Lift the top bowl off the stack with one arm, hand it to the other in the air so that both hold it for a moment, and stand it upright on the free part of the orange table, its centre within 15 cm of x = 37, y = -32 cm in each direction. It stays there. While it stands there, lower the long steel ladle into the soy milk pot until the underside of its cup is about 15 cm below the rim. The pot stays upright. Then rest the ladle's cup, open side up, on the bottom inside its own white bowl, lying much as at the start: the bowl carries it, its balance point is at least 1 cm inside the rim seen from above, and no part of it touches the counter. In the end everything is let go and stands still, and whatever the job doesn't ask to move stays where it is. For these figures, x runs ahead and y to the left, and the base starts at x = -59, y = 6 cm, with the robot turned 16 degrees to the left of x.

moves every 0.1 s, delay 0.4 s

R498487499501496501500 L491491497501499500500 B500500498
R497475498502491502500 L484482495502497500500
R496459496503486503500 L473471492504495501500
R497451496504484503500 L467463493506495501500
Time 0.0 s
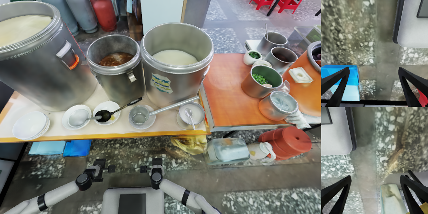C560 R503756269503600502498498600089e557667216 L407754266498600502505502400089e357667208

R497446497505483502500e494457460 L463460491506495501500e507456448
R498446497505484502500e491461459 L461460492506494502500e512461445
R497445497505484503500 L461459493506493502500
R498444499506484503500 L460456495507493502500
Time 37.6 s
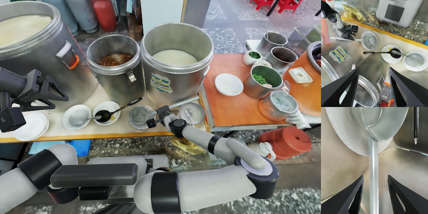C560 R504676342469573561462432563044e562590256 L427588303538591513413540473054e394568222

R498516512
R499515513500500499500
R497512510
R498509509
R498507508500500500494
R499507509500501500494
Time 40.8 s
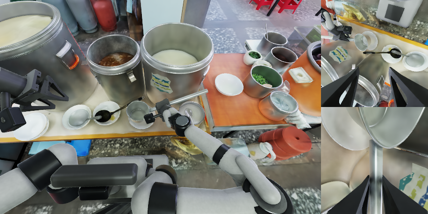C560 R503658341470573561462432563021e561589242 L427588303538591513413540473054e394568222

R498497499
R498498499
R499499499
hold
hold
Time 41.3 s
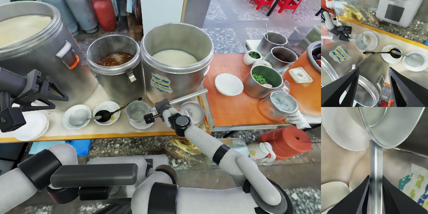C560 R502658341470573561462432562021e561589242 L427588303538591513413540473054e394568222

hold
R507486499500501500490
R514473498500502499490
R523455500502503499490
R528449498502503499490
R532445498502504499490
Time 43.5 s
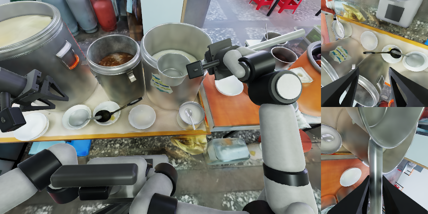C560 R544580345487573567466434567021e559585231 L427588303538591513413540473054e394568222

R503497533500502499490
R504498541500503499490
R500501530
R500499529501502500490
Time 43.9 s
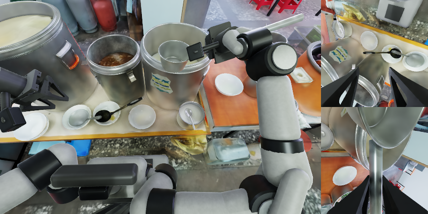C560 R545577356489575566467435568021e558580243 L427588303538591513413540473054e394568222

R502496534502503499490
R503497541502503499490
R498502530
R498502529501501500490
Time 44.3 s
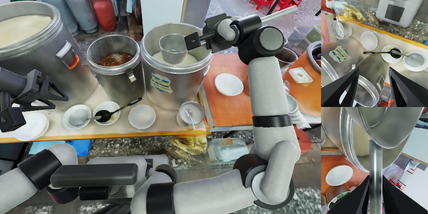C560 R545577368492576565467437570021e556578254 L427588303538591513413540473054e394568222

R501497534502502500490
R502498541501503499490
R497502530
R495507528499501498490
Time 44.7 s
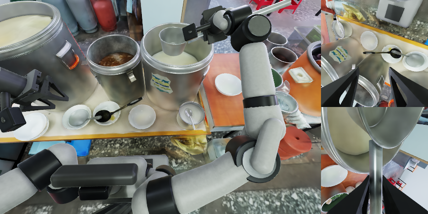C560 R545577380495576565469437571021e553577265 L427588303538591513413540473054e394568222

R499506532500502497490
R500507538500502497490
R496509527
R492518522499500496490
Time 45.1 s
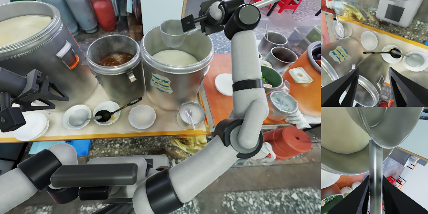C560 R546577392498575566470436571021e549577277 L427588303538591513413540473054e394568222

R493522522499502492490
R495523524500502492490
R490530518499500491490e501509510
R492534512500501490490
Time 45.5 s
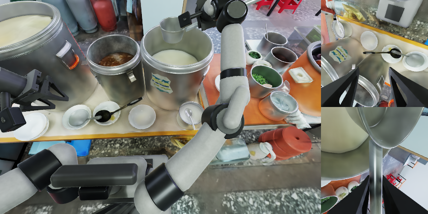C560 R545580403502575566469437571021e543579287 L427588303538591513413540473054e394568222

R494530507500501491490
R497527504500501491490
R497522503501501491490
R496520502501500492490
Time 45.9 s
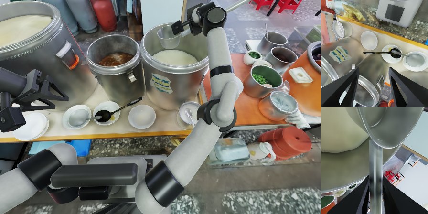C560 R541591410512575565462443573021e542581291 L427588303538591513413540473054e394568222

R496514502501500494490
R499510502502500495490
R500508503502500495490
R500507503501500496490
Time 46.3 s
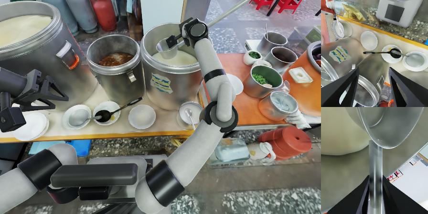C560 R539603411522574564456449574021e543583291 L427588303538591513413540473054e394568222

R499505503501501497490
R498504503502500497490
R497504503502500497490
R497503503
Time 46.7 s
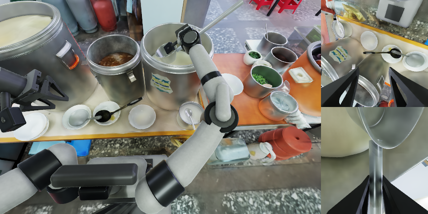C560 R538609411526572564452452574021e544584290 L427588303538591513413540473054e394568222

R499502502501500498490
R498503503
R498502503501499498490
R498500503
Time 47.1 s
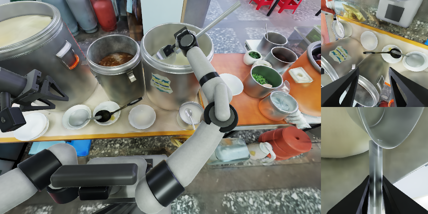C560 R538612411529571564451454574021e544584290 L427588303538591513413540473054e394568222

R498498503
R498498503
R499498503
R500499502
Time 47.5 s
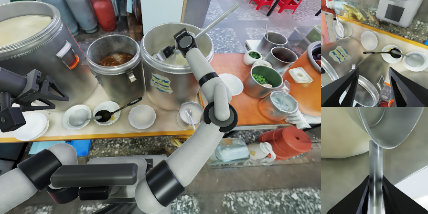C560 R537613411530571563450455574021e544584290 L427588303538591513413540473054e394568222

R500499501
hold
hold
hold
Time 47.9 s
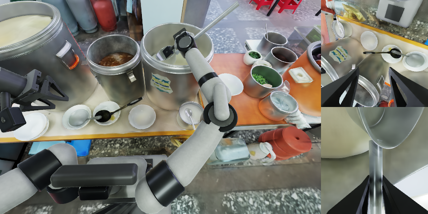C560 R537613411530571564450454574021e544584291 L427588303538591513413540473054e394568222

R503485500501500504490
R506472499501500508490
R510452498502501514490
R514444496501502517490
R514442492502500518490
R510445489501499517490
R506456474500498514490
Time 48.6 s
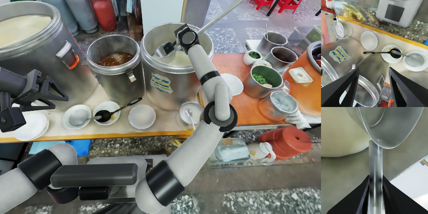C560 R538606412525571566453450572021e543584291 L427588303538591513413540473054e394568222

R503464461500497513490
R502478456500497508490
R507486457500499504490
R504494459500499502490
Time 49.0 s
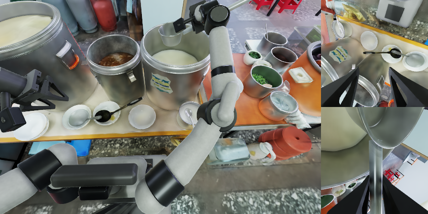C560 R544584409508574567467438571021e542581290 L427588303538591513413540473054e394568222

R501494474
R501492473501498502490
R500494467501498502490
R500496460501498502490
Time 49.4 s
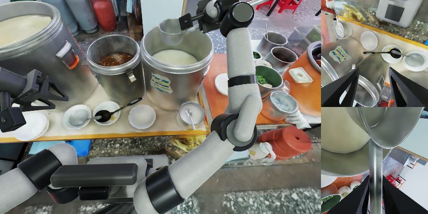C560 R545578394499575566470437571021e549578278 L427588303538591513413540473054e394568222

R502492474
R502492474501499502490
R498497468500497502490
R498497459500497502490
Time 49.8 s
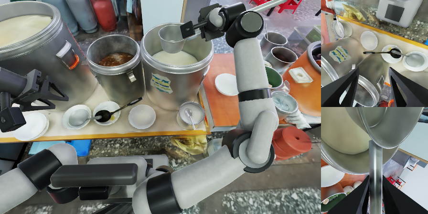C560 R545578382496575566468437571021e553577267 L427588303538591513413540473054e394568222

R501493472
R500495472501499501490
R497502467499497501490
R497502459499497502490
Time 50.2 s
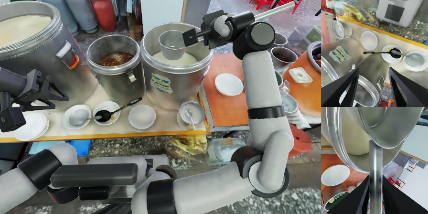C560 R545577369493574566468435569021e556578254 L427588303538591513413540473054e394568222

R500496472
R497503474500498501490
R490512470499496502490
R489515464499496502490
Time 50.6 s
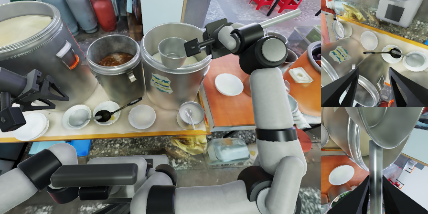C560 R545577359491574567467435568021e558580245 L427588303538591513413540473054e394568222

R496504476
R492509482501498502490
R485522484500497502490
R481529481499496503490
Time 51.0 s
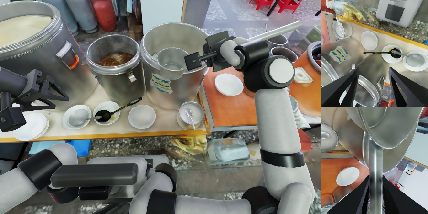C560 R543582347488575565466435568021e559584234 L427588303538591513413540473054e394568222

R490513487
R490512493
R485521497501499502490
R480533496500497502490
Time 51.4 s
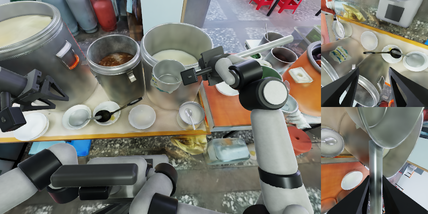C560 R539588341486575565464435567021e559588227 L427588303538591513413540473054e394568222

R490519497
R492516499501499501490
R487521502
R481533501499498502490
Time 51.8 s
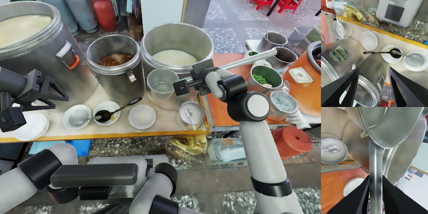C560 R533597338482574565464434566021e559591222 L427588303538591513413540473054e394568222

R488519500
R491518500500499501490
R488523502501499501490
R480534501499497502490
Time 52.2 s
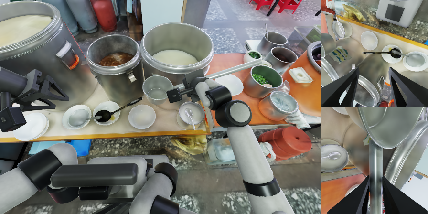C560 R528607338480574565464433565021e559593221 L427588303538591513413540473054e394568222

R488520501
R490518501
R485524502500499501490
R479535500499497502490
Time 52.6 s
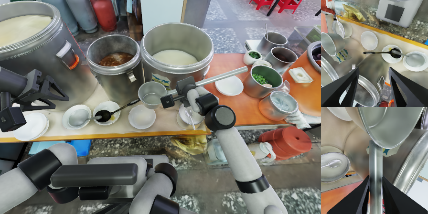C560 R523617339478573564464433564021e559594221 L427588303538591513413540473054e394568222

R486521501
R488519501
R485523503500499501490
R479535500498497501490
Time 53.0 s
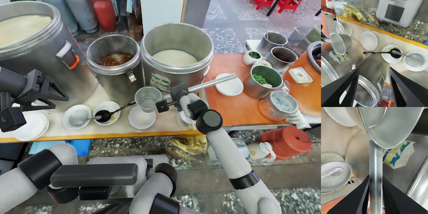C560 R518627339476573564464432564021e559594222 L427588303538591513413540473054e394568222

R486521500
R487519501499498501490
R485525503500498502490
R480536500498497502490
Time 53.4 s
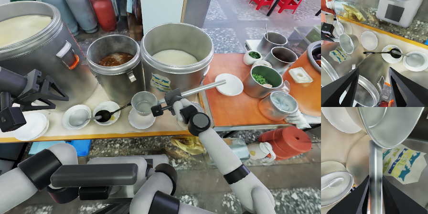C560 R511639340474573563464432563021e560593226 L427588303538591513413540473054e394568222

R484523499
R489520503
R490527506
R490532503
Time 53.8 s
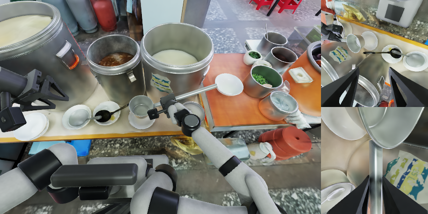C560 R507647341472572563464431563021e561591232 L427588303538591513413540473054e394568222

R494529505e498492531
R498523510500499500490e497493530
R499522509
R496514506
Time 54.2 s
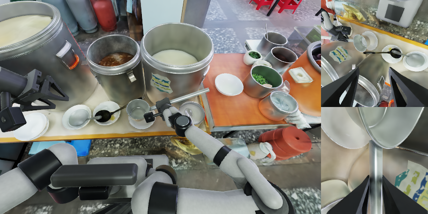C560 R502660341470573562463432563021e561589243 L427588303538591513413540473054e394568222

R498513504
R499510504
R500509504
R500508503
